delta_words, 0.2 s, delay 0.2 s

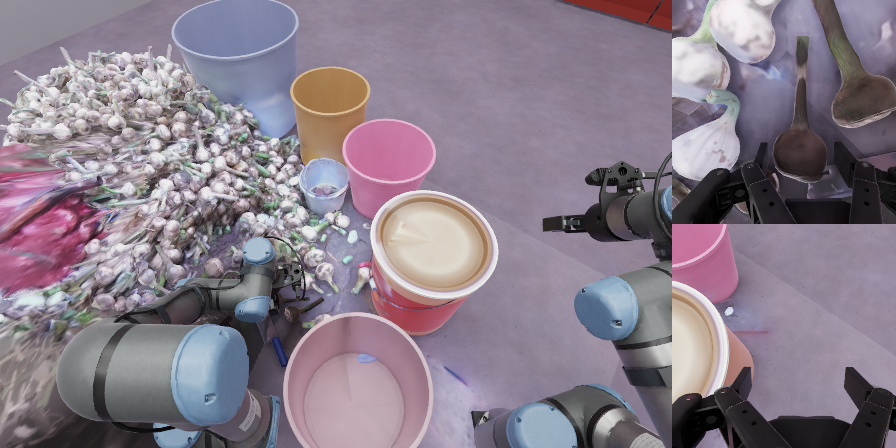R 493 647 442, 2 87 50, 100 -1 -2, 87. L -200 1060 449, 0 100 0, 17 0 -98, 65. Camera 1083, -1 82 57, 100 1 0

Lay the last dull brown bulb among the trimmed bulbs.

R open 1 L up 41 tipaway 0 open 23
